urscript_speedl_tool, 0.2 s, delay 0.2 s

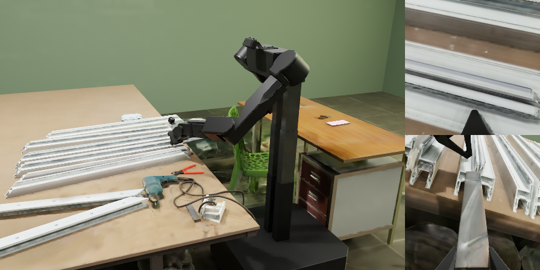R 45 775 2100, -91 25 -33, -40 -30 87, 25. L -162 771 1990, -46 69 56, 77 0 63, 0. Camera 820, 0 34 94, 100 0 0

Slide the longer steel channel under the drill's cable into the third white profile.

speedl(in_tool([0.002, -0.008, 0.013, 0.00, 0.00, 0.02]), a=5) # right
rq_move(255) # right
speedl(in_tool([0.000, 0.000, 0.000, 0.00, 0.00, 0.00]), a=5) # left
rq_move(255) # left
